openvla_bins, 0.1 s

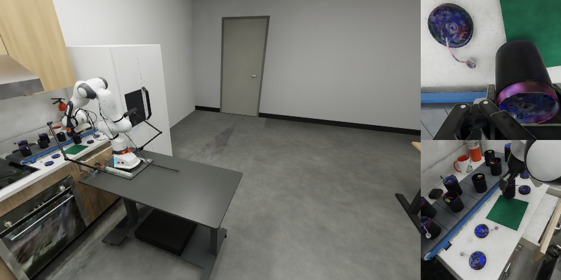R -1241 -27 1851, -34 74 58, -43 43 -80, 62. Camera 1081, 0 -89 -45

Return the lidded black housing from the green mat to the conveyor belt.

116 111 127 129 128 125 69
